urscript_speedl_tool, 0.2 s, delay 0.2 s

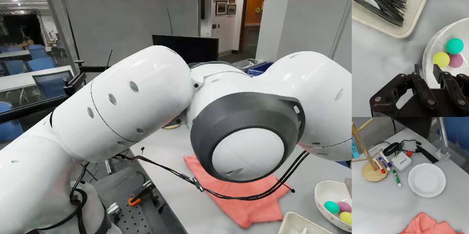R 516 566 271, 8 97 24, 28 -26 92, 33. Camera 639, -3 49 87, 100 6 0

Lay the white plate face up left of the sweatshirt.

speedl(in_tool([0.129, 0.140, -0.017, -0.14, 0.08, -0.16]), a=5)
rq_move(159)
